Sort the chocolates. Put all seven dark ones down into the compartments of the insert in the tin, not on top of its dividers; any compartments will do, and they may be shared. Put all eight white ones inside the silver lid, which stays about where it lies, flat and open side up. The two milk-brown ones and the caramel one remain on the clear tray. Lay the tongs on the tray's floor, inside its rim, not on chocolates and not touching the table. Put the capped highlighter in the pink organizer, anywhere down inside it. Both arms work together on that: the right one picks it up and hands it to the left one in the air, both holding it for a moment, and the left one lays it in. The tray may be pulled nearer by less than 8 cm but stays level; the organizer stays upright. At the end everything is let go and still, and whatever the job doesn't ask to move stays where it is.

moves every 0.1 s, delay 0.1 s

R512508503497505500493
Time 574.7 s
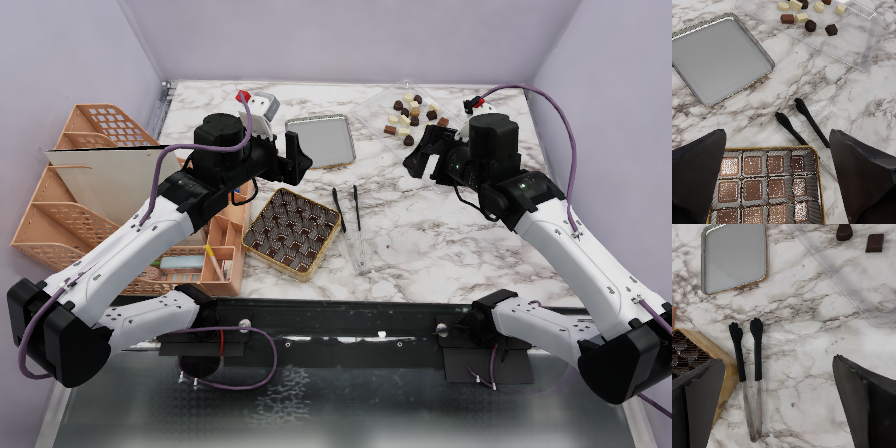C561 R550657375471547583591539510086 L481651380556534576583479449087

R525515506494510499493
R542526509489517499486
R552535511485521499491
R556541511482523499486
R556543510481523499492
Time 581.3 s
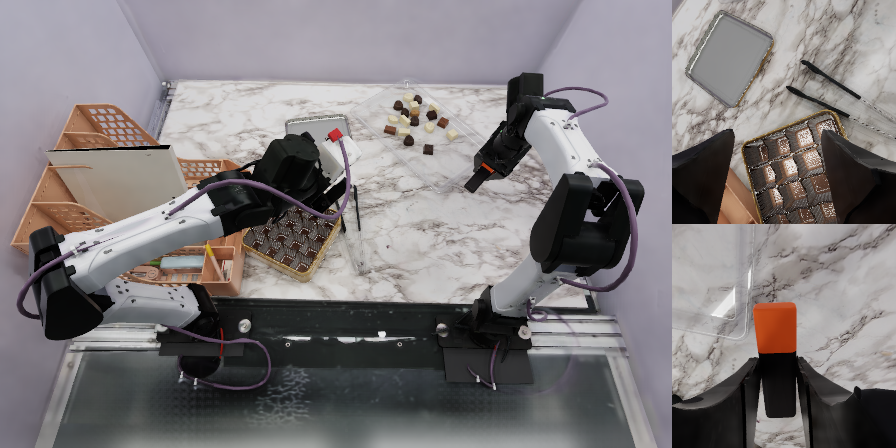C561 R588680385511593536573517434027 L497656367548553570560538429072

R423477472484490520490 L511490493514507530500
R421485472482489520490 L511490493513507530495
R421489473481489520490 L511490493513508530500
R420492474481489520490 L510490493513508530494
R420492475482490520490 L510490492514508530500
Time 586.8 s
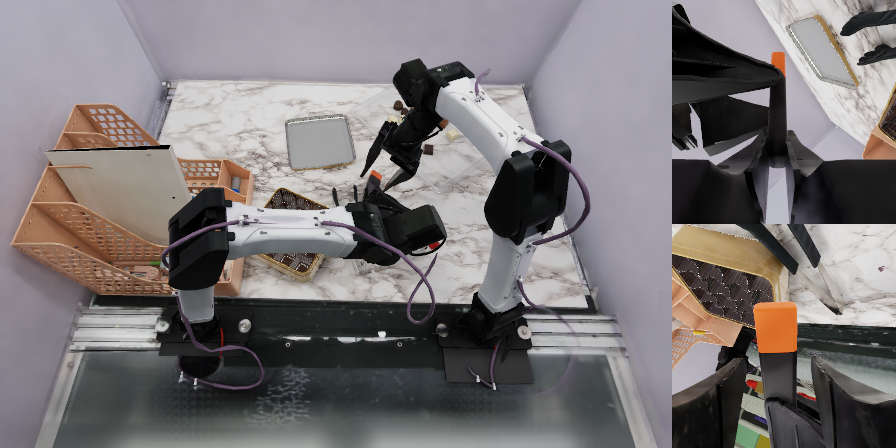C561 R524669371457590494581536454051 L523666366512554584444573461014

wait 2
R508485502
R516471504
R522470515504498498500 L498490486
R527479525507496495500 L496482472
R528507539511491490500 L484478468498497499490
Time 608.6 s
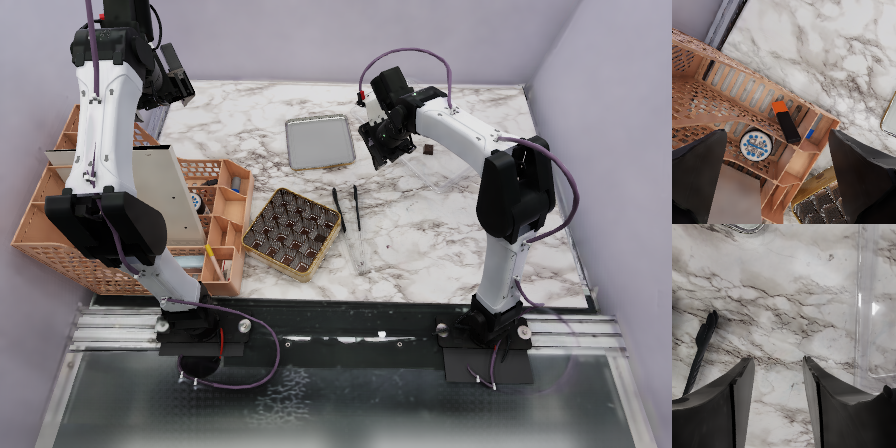C561 R534687402477588541587499550038 L410642400469577556588500548086

R542498573509514504500
R542499572509514504500
R542500570509515504500
R539500565508514504500
R537499561508514504500
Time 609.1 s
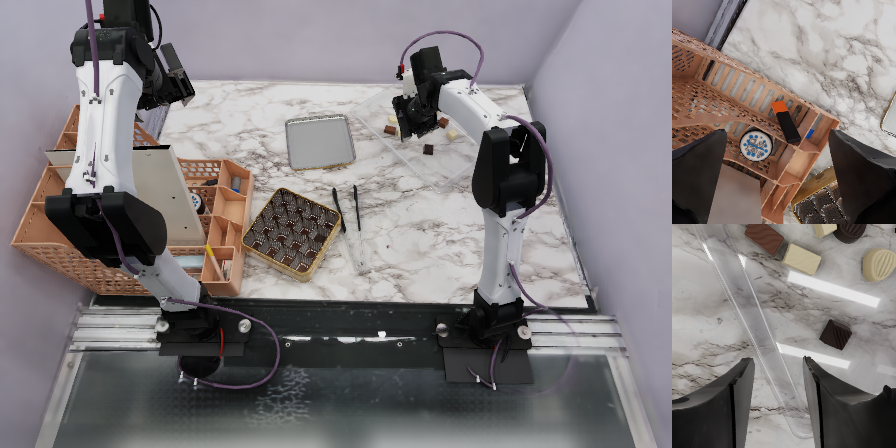C561 R554691427486585550596499529038 L410642400469577556588500548086

R532498555507513504500
R529497548506512504500
R524497538504510503500
R521498530503508502500
R516498520501506502500
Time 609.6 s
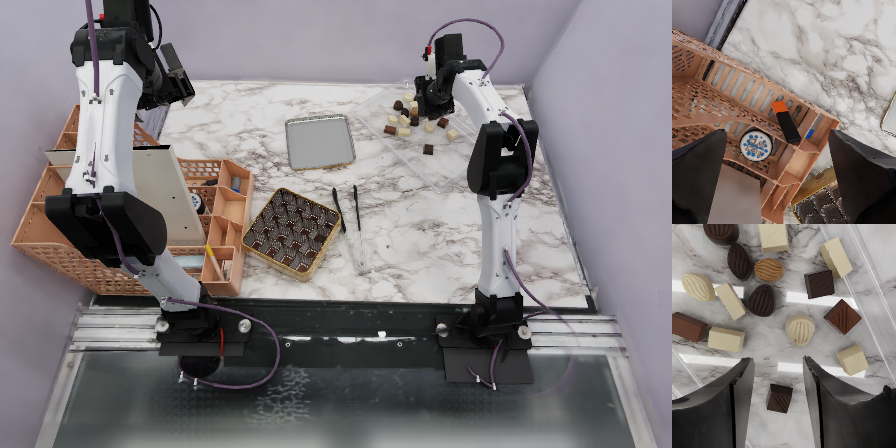C561 R567694447492581558599501513038 L410642400469577556588500548086

R512497514501505501500
R507495507500503501500
R503494502
R501493500
R501493500
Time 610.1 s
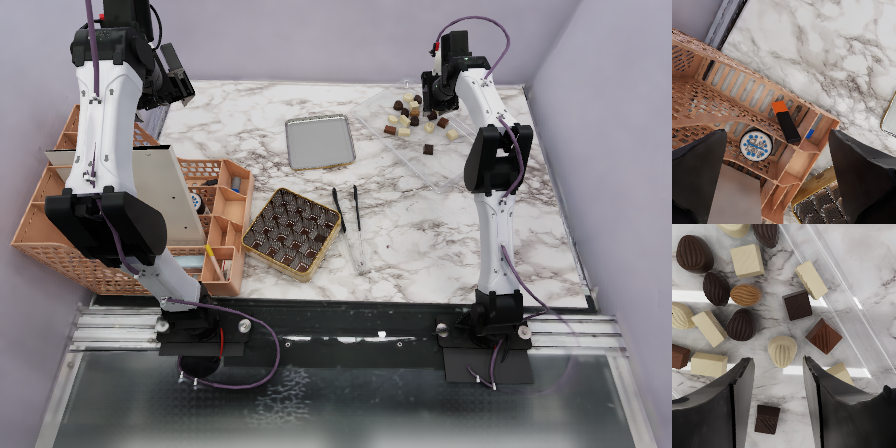C561 R571696451493580559600503508038 L410642400469577556588500548086

R501492501
R501492501
R500493502
R501496501
R501498500
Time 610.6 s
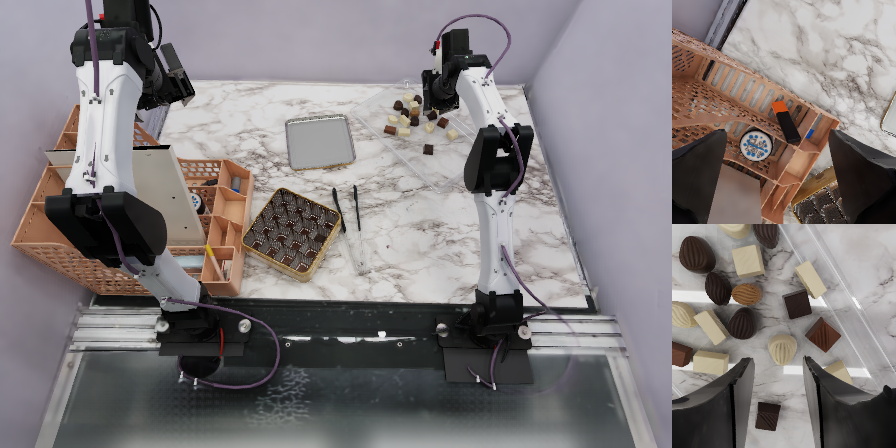C561 R571694451493580559600503507038 L410642400469577556588500548086

R501499500
hold
R501512500498500499500
R502525499496500499500
R501534498494500499500
R502540497493500499500
R501535497494500499500
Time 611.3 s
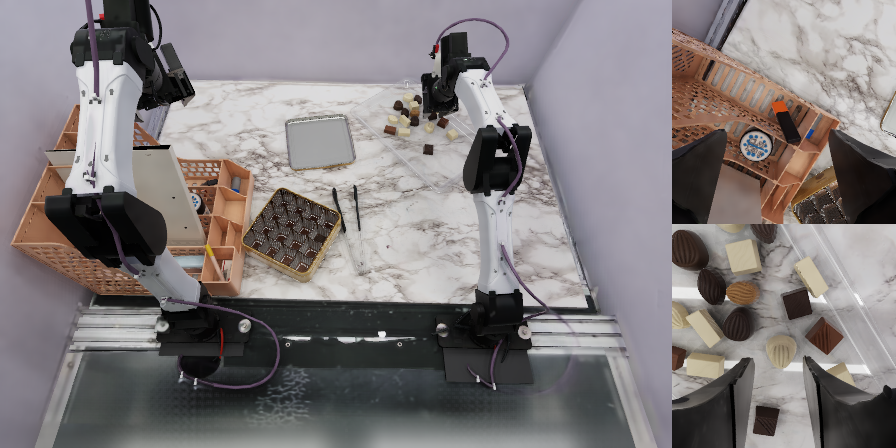C561 R571699451494582557600503507038 L410642400469577556588500548086

R501526498495500499500
R500514499
R500508500
R500504500
hold
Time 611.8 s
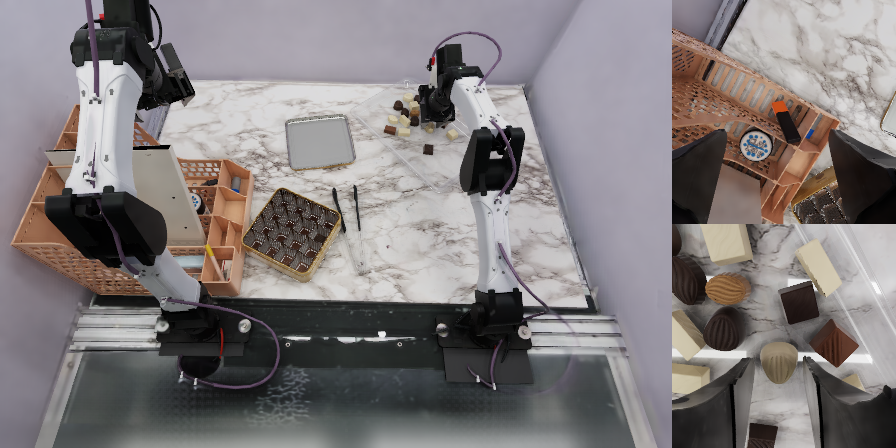C561 R572707450494585552600503507038 L410642400469577556588500548086

hold
R500503500
R500504499
R500503499
hold
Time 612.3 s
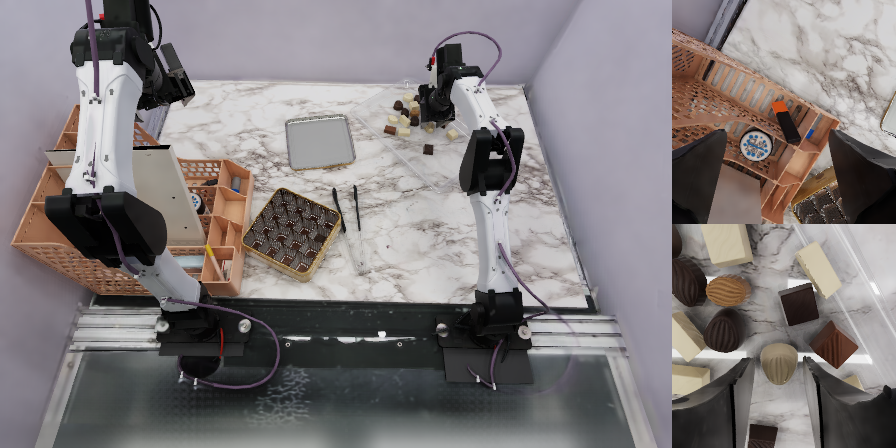C561 R572707450494585552600503507038 L410642400469577556588500548086

hold
hold
R500501499500500500462
R500501499500500500462
R500501499500500500474
R500501499500500500474
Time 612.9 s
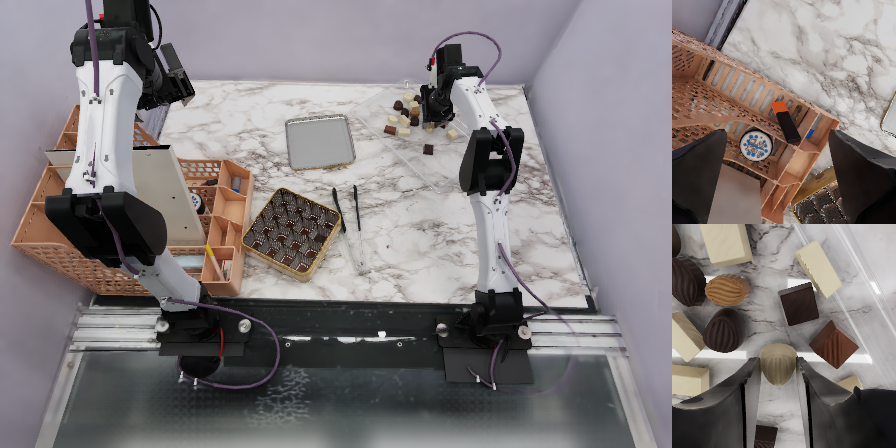C561 R572707450494585552600503507027 L410642400469577556588500548086

R500501499500500500474
R500484501503500500490
R500467503506500500490
R494448502510500501490
R488430502513499502490
R465430494512498502490
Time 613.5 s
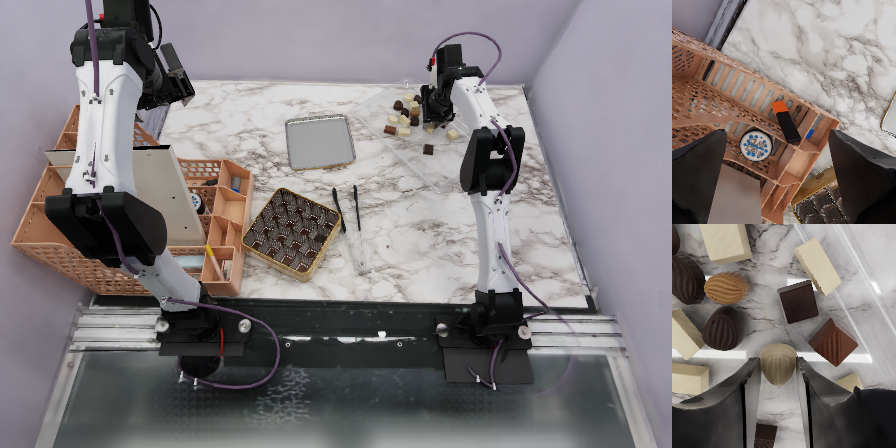C561 R572706449494585552600502507027 L410642400469577556588500548086

R442434490512497503490
R420454479508495503490
R408473473504494503490
R410484472503495503490
R419486474503497503490
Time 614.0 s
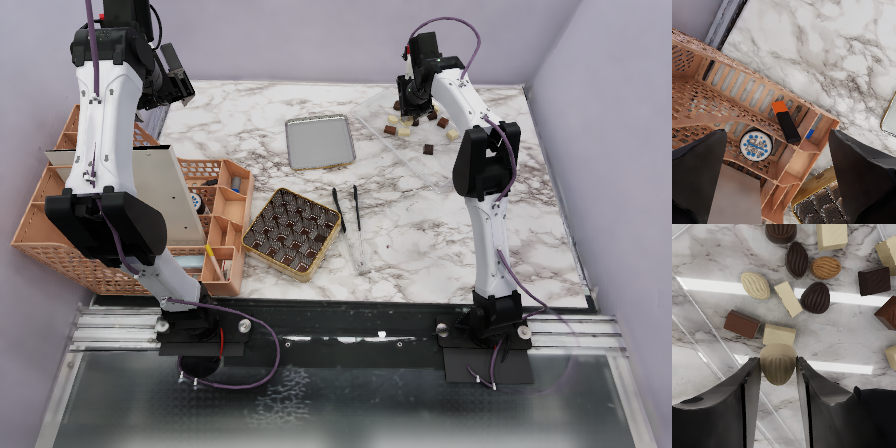C561 R549693443490582556599503514027 L410642400469577556588500548086

R426488475503499503490
R427487477504499503490
R426491477503499503490
R424496476503499503490
R438509481500500501490
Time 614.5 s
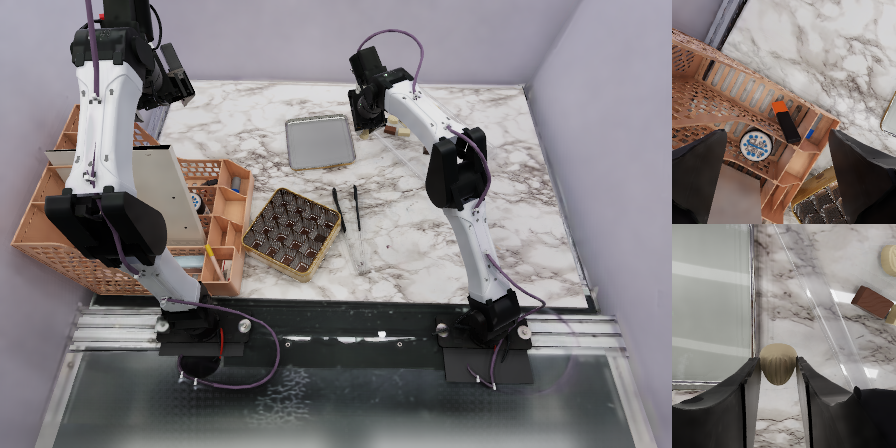C561 R518693432485582556598504521027 L410642400469577556588500548086

R456524482497501499490
R480531489495502497490
R496530493494503496490
R504519500496503497490
R503511502498503498490
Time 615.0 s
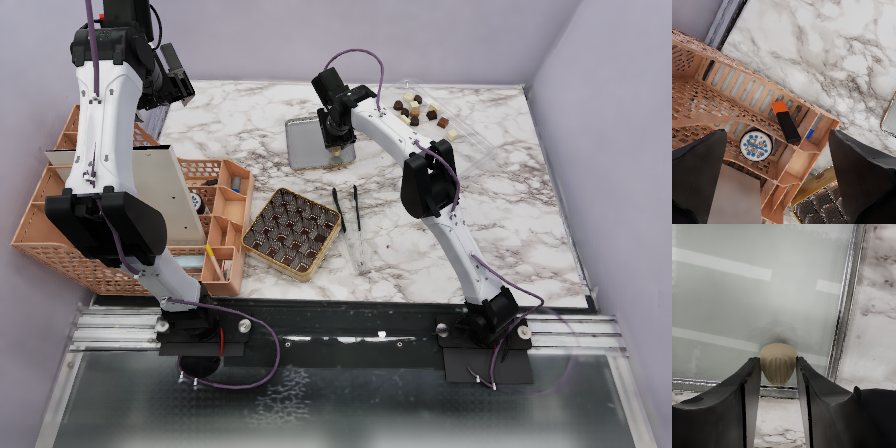C561 R503704426484585551597504524027 L410642400469577556588500548086

R502503503
R502498504
R501495504
R501495504
R501495504
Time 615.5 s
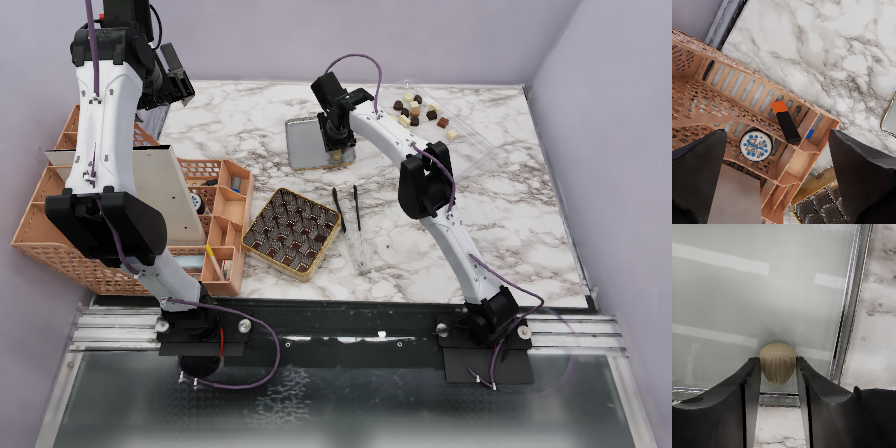C561 R503707425486586549597503523027 L410642400469577556588500548086

R501495504
R501496504
R502498502
R502501500
R501502499
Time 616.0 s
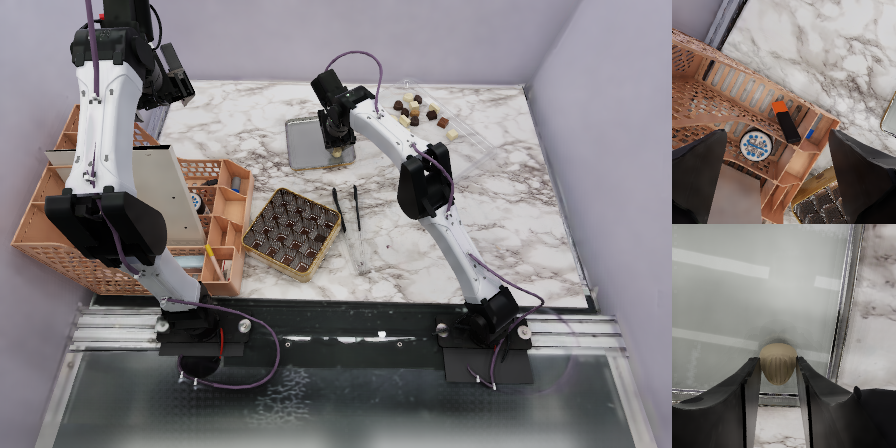C561 R503705426487585551598503521027 L410642400469577556588500548086

hold
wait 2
R499501499500499500514
R500501500500499500514
R499501499500499500513
hold
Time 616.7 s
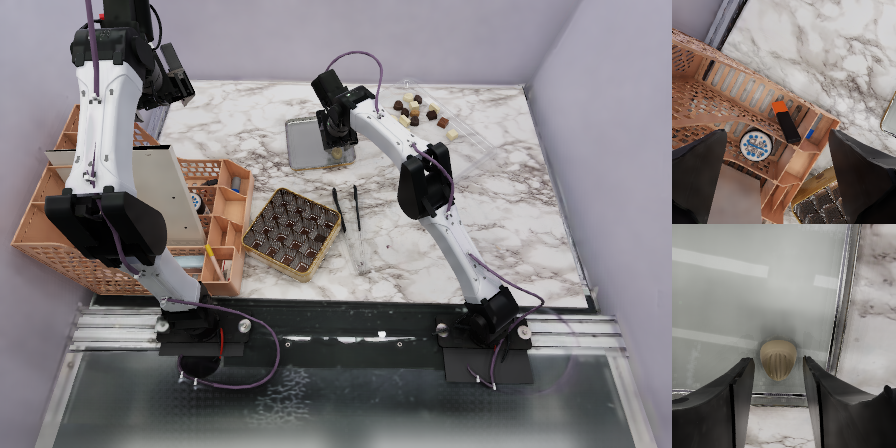C561 R504705426487585550598502521039 L410642400469577556588500548086

hold
R499498501
R498496502
R497478503504500503500
R496460504507500505500
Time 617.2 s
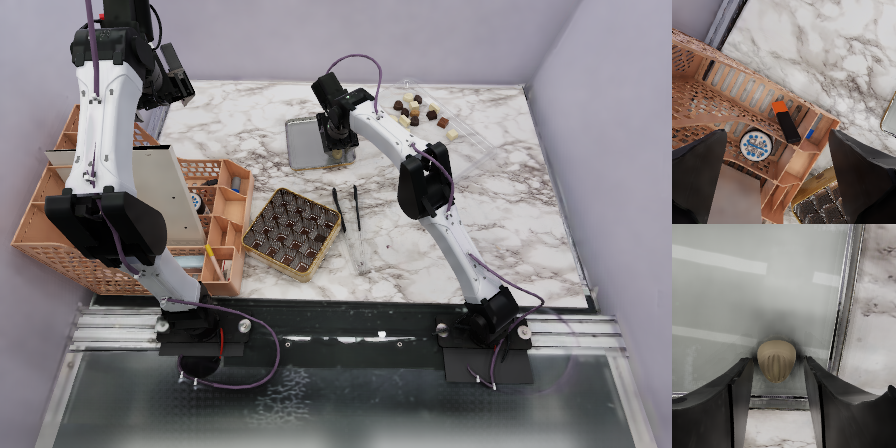C561 R504707426488586549598502521040 L410642400469577556588500548086

R503442506509501507500
R510425509511502508500
R533427515510505508500
R555439521508508506500
R576461522503511503500
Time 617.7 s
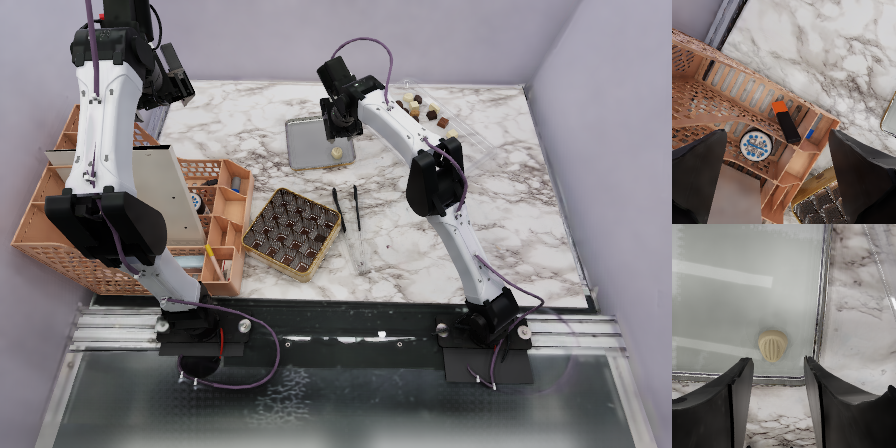C561 R508693427485582556598505519040 L410642400469577556588500548086

R583475524500511501500
R580486521499510501500
R575490516498508500500
R573492513497507500500
R572490515499507501500
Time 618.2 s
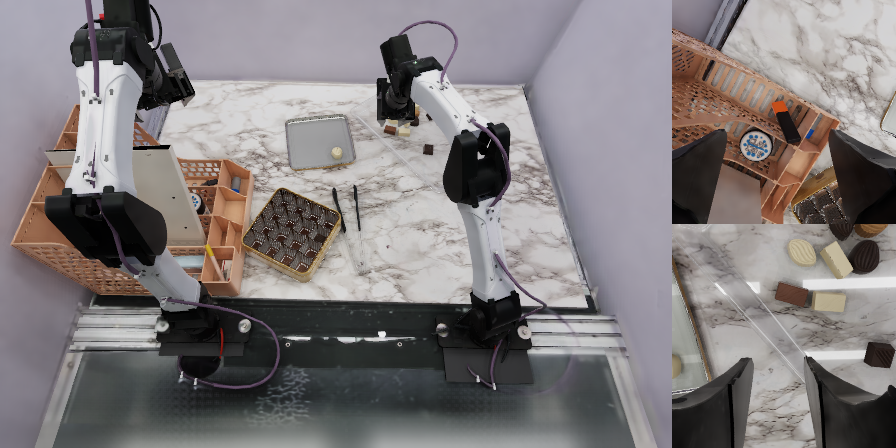C561 R543689436497583556600505498040 L410642400469577556588500548086

R572495514498507501500
R573501513498507501500
R570507512497506500500
R566513512497506500500
R550516511496503500500
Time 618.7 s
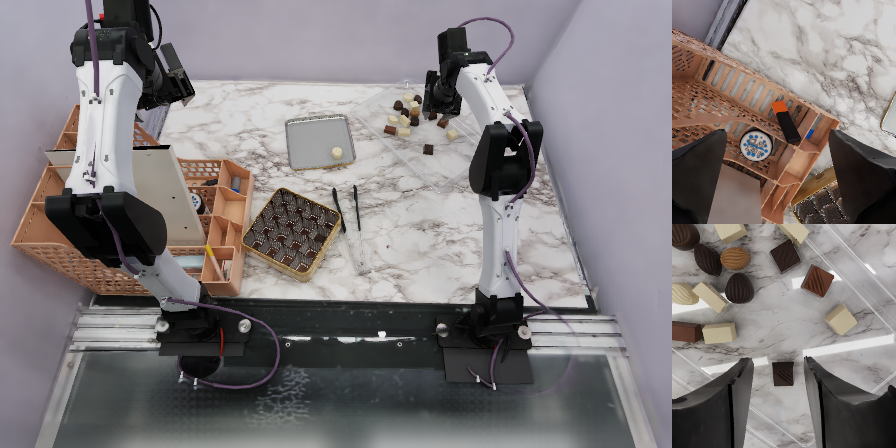C561 R574690441506583555598504483040 L410642400469577556588500548086

R537518509496502500500
R521514505496500501500
R510509501496498501500
R502503500497497501500
R499501499498497501500
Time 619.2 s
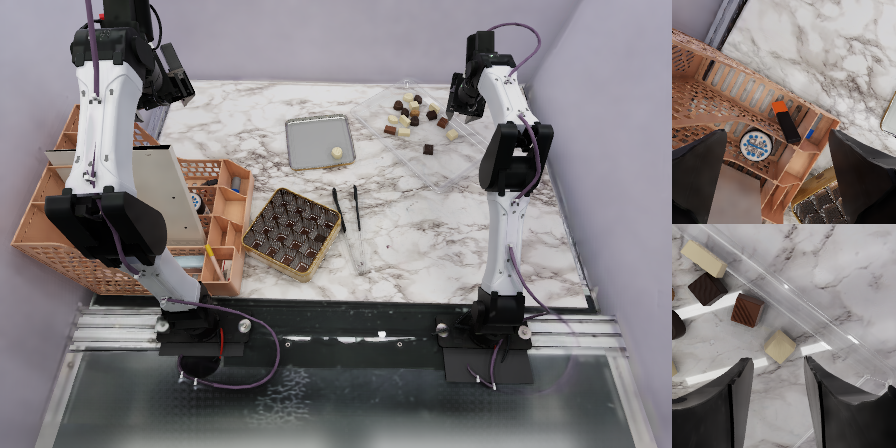C561 R589695444510585552597503476040 L410642400469577556588500548086

R496502498498497501500
R496504497498497502500
R496503497498497502500
R496504497498497501500
R497504497498498501500
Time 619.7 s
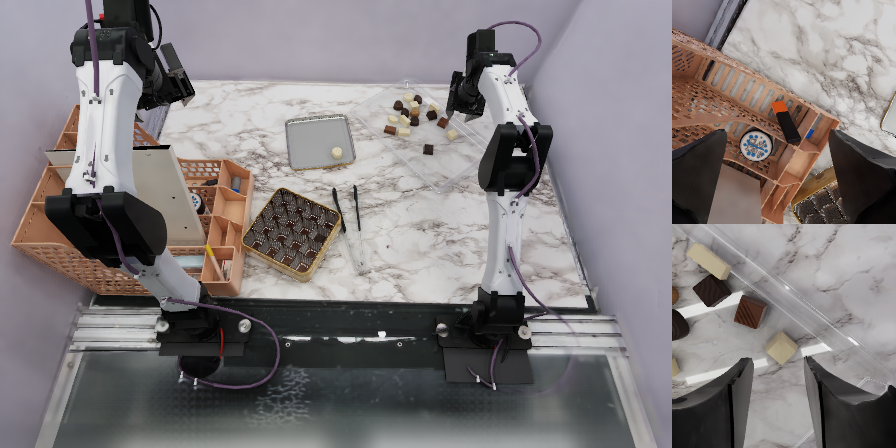C561 R588694445509585553597504477040 L410642400469577556588500548086

R498503497
R499503497
R499503498
R500502499
hold
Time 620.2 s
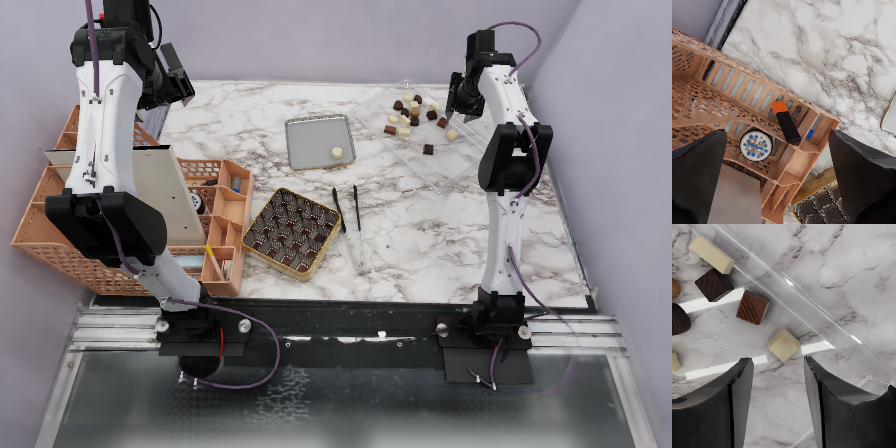C561 R588695444507585552598504479040 L410642400469577556588500548086

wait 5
R500502500499496499500
R500502501499492499500
R499502501499488498500
R499499502501486499500
R500495503502485499505
R501494503502485499505
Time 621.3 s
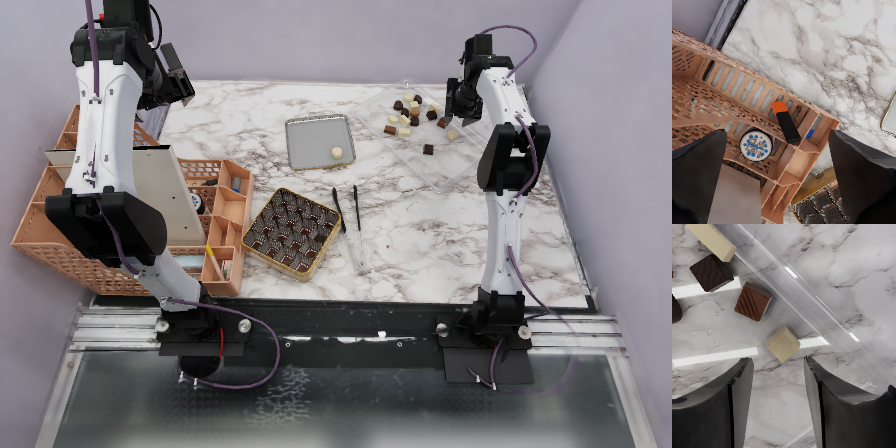C561 R587698443503587549599503488040 L410642400469577556588500548086

R501495503502485498505
R501495503502485498500
R500496503502484499500
R499497503502484499500
R500498503502485499500
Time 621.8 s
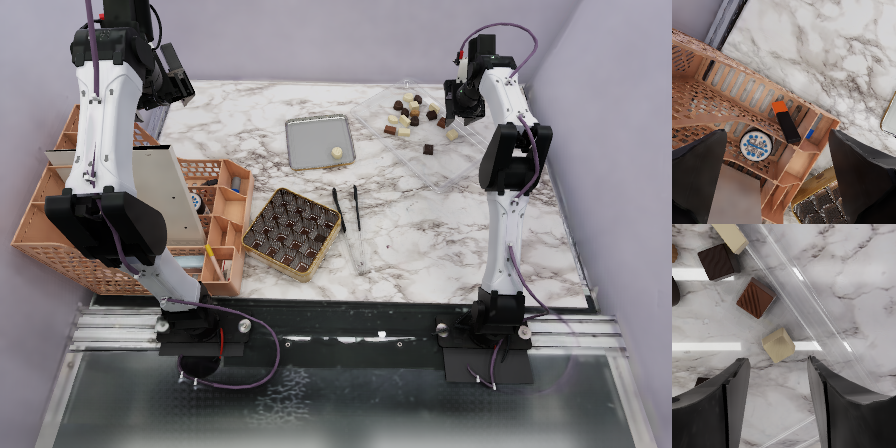C561 R588698444497587549600501505046 L410642400469577556588500548086

R500498503501486499500
R499498503501489499500
R499498503501491500500
R499495502501494500500
R500492502502496501500
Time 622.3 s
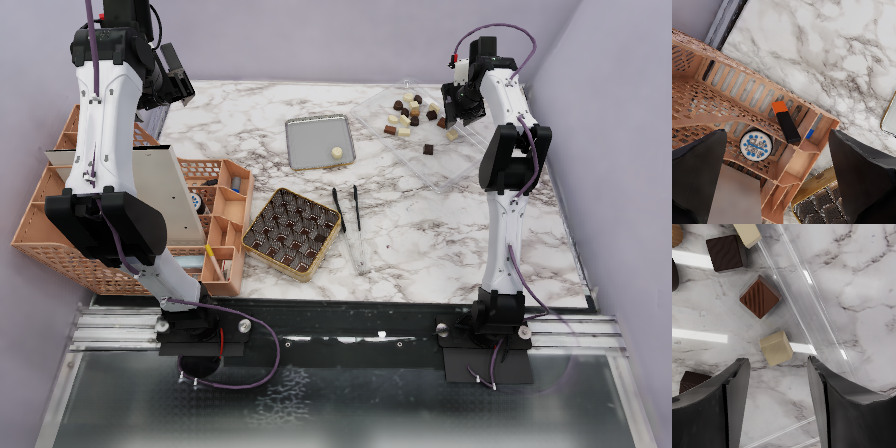C561 R588700444492588547598499519046 L410642400469577556588500548086

R500491503503498501500
R501492503
R501492503
R500492503
R500502502500500500500
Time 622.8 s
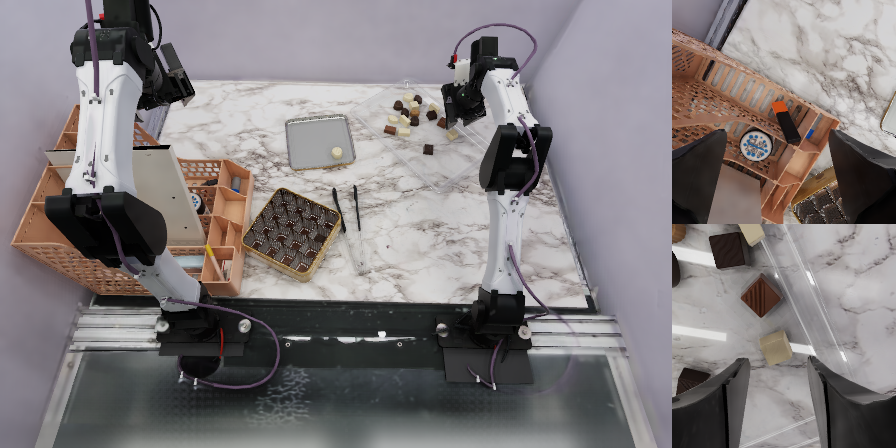C561 R588700444490588547598500521046 L410642400469577556588500548086

R499512500498500500500
R499519499497500500500
R499527498495500500500
R499530498494500500500
R499532497494500500500
R499524498496500500500
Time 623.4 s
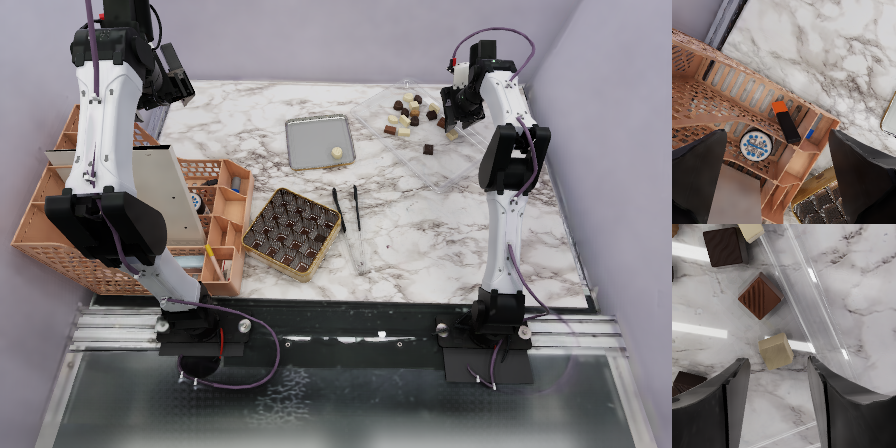C561 R588704444489589545598501521046 L410642400469577556588500548086

R499512499
R499507500
R499507500
R499507499
R499507499
R499507499
R500506499
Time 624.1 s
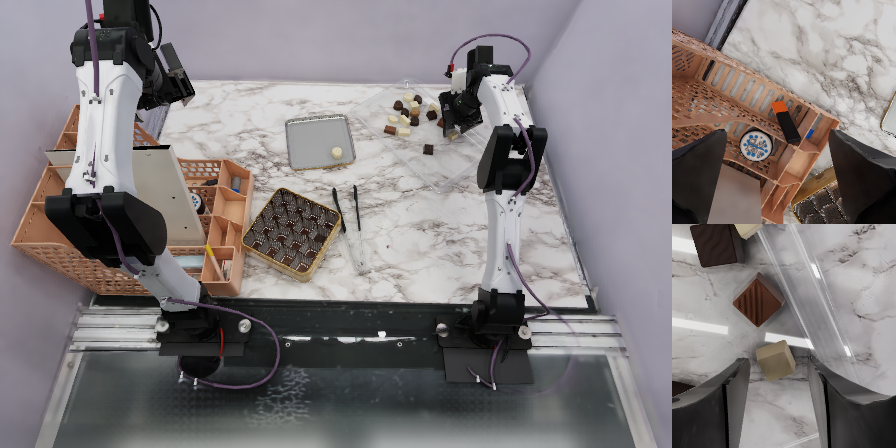C561 R588707444489590543598501521046 L410642400469577556588500548086

R500505499
R500505499
R499505499
R500504499
R500503499
R501502499
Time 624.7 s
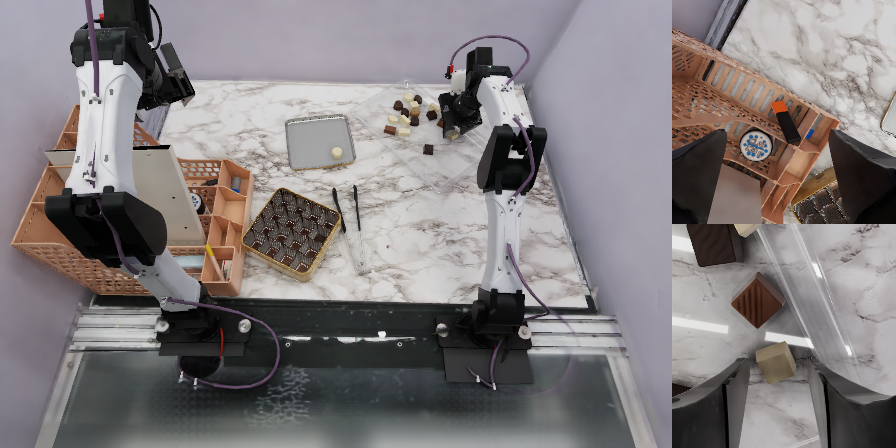C561 R588708444489590543598502521046 L410642400469577556588500548086

hold
hold
hold
R500499500500500500460
R500499500500500500460
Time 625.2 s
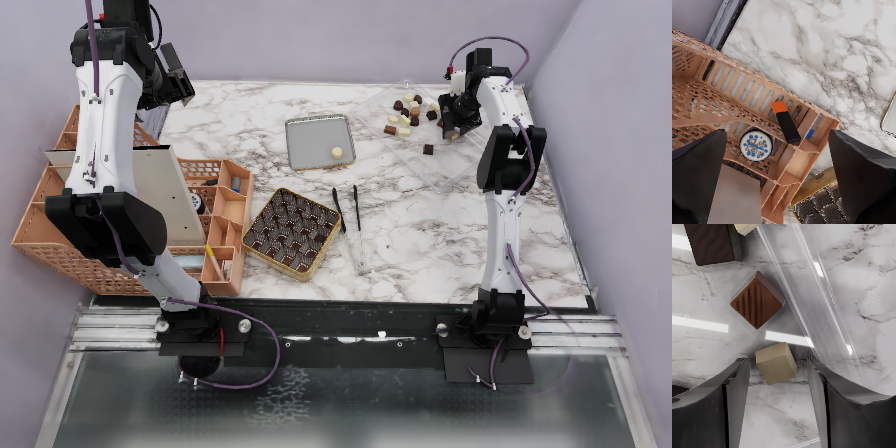C561 R588708443489590542598502521040 L410642400469577556588500548086

R500499500500500500466
R500500499499500499476
R501500499499500499476
R501500499499500499476
R502482502503500500490
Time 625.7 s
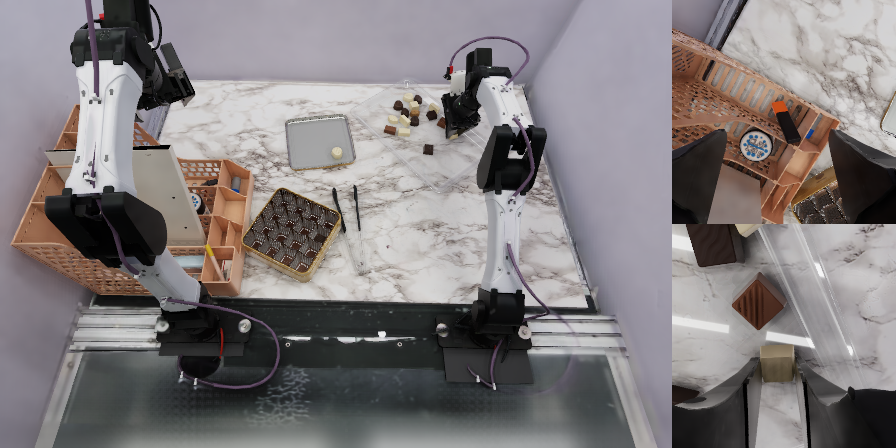C561 R587708444489590543598502521025 L410642400469577556588500548086

R501464503507500500490
R494447504511499500490
R488429504515498500490
R465429499516496501490
R444434497516493502490
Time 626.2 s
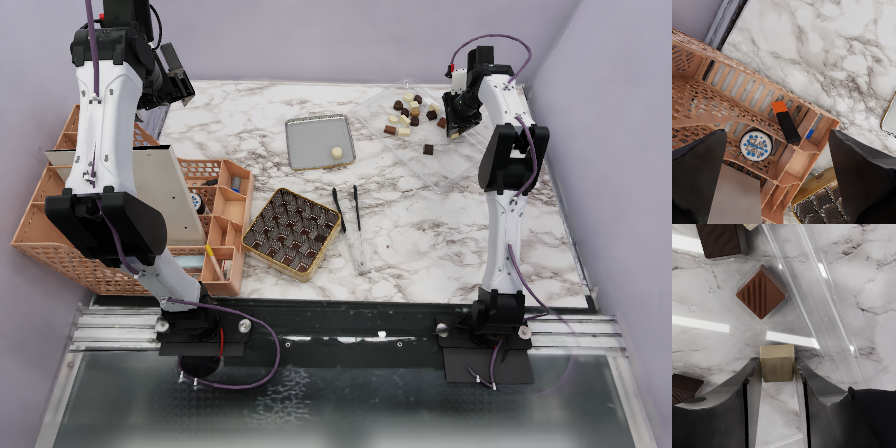C561 R587704442489589544598502522025 L410642400469577556588500548086

R420450492514490503490
R407465490512489504490
R407476487510490504490
R413477487509492505490
R418474489511494506490
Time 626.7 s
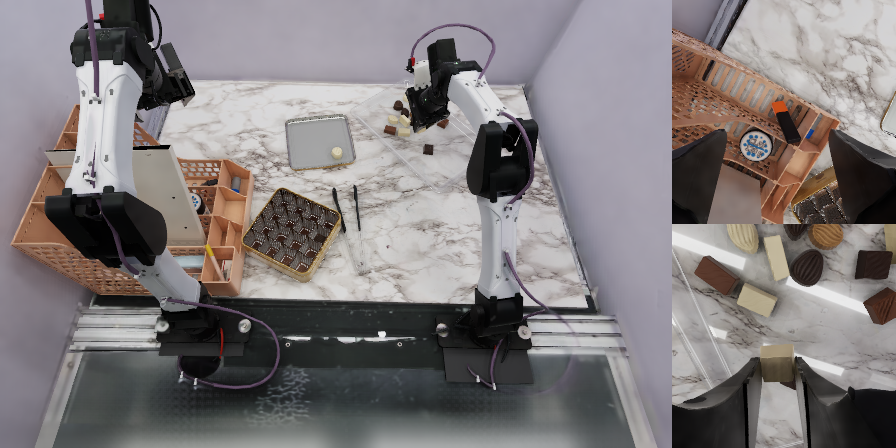C561 R557696437480586547592501538025 L410642400469577556588500548086

R419471490512495506490
R418472489512495507490
R416473489511494507490
R415478488510494507490
R415483489510494507490
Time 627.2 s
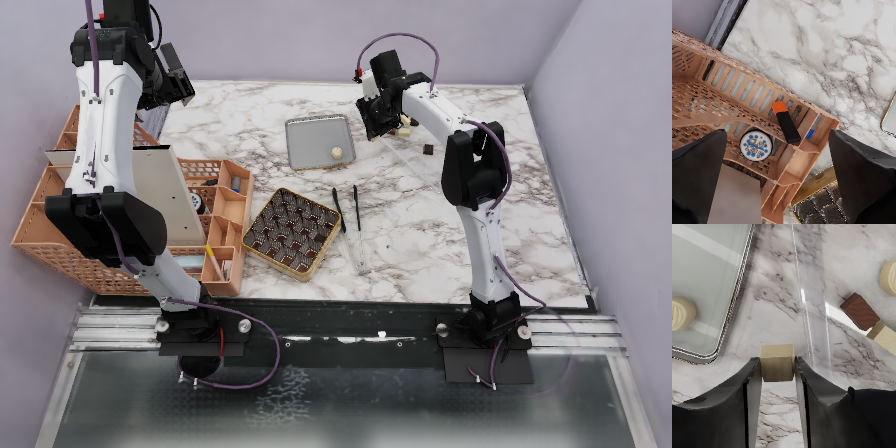C561 R525696430470583548586502551025 L410642400469577556588500548086

R415489492509495508490
R415497491508495507490
R430507493505496505490
R445512494503498504490
R469514498501500502490
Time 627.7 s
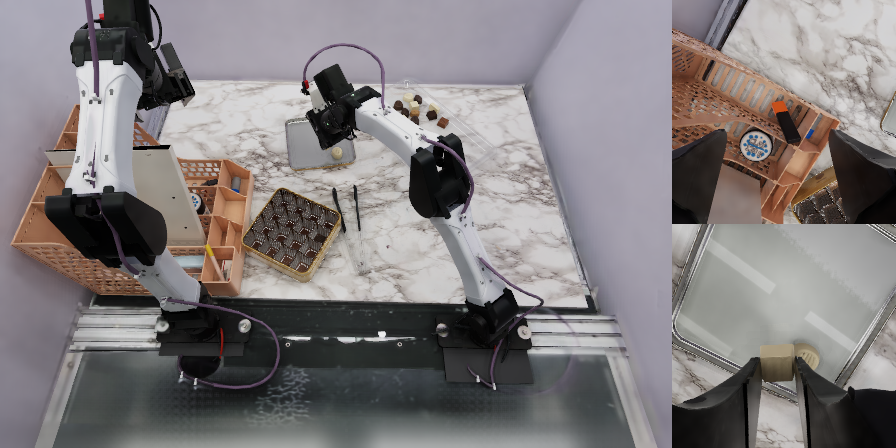C561 R493699425460578548579502562025 L410642400469577556588500548086

R488514502500503500490
R497509504500504500490
R500505505500504500490
R500497505501504501490
R499493506502503502490
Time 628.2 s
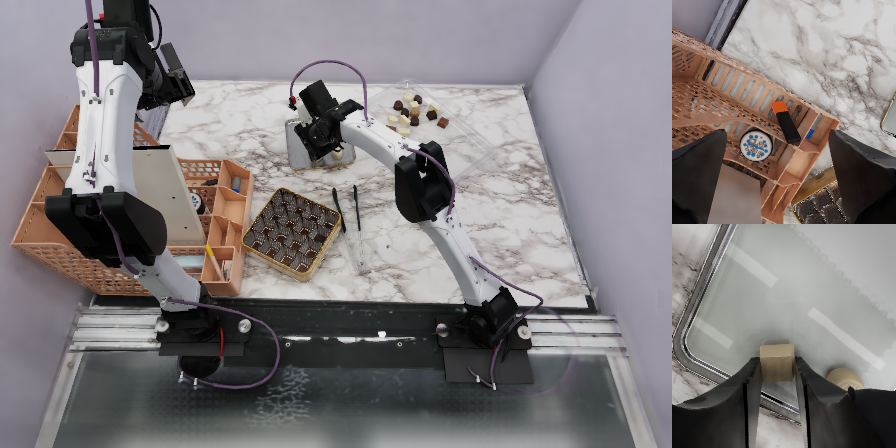C561 R488707423461581545578502563025 L410642400469577556588500548086

R499493504501503502490
R499493505501503502490
R499493505502503502490
R499493504502503502490
R499493504501503502490
R499493504502502502490
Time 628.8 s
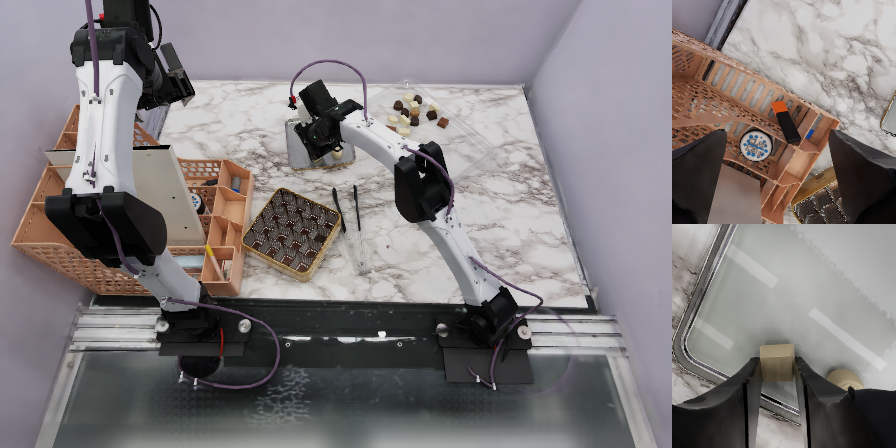C561 R488707423462580545578502562025 L410642400469577556588500548086

R499493503
R499493503
R499494502
R499495501
R500496500
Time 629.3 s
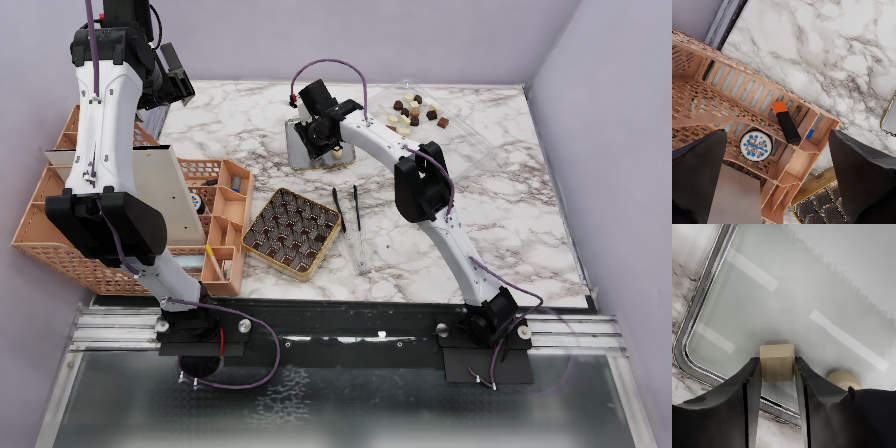C561 R488707424462580547579502561025 L410642400469577556588500548086

R500495500
R500495499
R501494500
R501495500
R500495500
